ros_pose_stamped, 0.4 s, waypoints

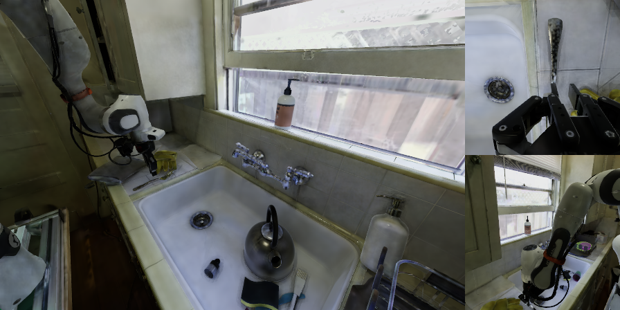R 403 288 49, 4 -3 -100, 2 100 -3, 24. Camera 236 -464 501, 58 67 -46, 76 -65 2
pose: {position: {x: 0.4034, y: 0.2875, z: 0.0489}, orientation: {x: 0.008, y: 1.000, z: -0.013, w: 0.020}}
gripper: {position: 0.0238}

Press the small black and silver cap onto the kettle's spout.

pose: {position: {x: 0.3955, y: 0.2812, z: 0.0618}, orientation: {x: 0.012, y: 1.000, z: -0.019, w: 0.014}}
gripper: {position: 0.0236}
